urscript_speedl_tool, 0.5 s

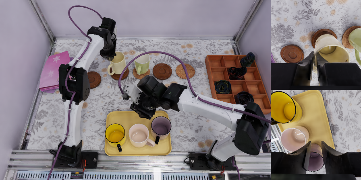R 10 812 366, -56 82 15, 27 1 96, 29. L -147 833 692, 5 90 43, 99 0 -11, 7. Camera 954, -2 86 51, 100 2 0

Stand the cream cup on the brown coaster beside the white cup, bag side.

speedl(in_tool([-0.006, -0.036, 0.003, 0.08, -0.01, -0.08]), a=5) # right
rq_move(169) # right
speedl(in_tool([0.001, -0.002, -0.001, 0.00, 0.00, 0.00]), a=5) # left
rq_move(255) # left
